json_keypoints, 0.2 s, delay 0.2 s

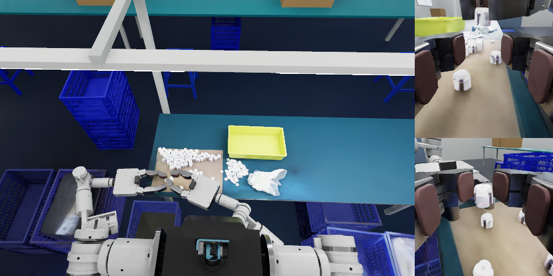R 448 252 109, 41 91 -11, 91 -41 -4, 26. L 441 281 63, 9 -100 -4, -100 -8 -4, 57. Camera -89 2 1332, 55 3 -83, 4 -100 -1
{"right": {"points": [399.3, 143.6, 121.3, 427.4, 261.9, 109.4, 469.1, 243.0, 107.6]}, "left": {"points": [431.0, 400.9, 67.7, 402.8, 278.2, 61.5, 479.6, 284.7, 64.4]}}

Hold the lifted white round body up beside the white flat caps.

{"right": {"points": [399.2, 143.7, 125.9, 427.6, 261.9, 113.4, 468.9, 243.0, 111.6]}, "left": {"points": [430.4, 365.1, 68.2, 401.8, 242.2, 66.5, 479.7, 248.9, 69.0]}}
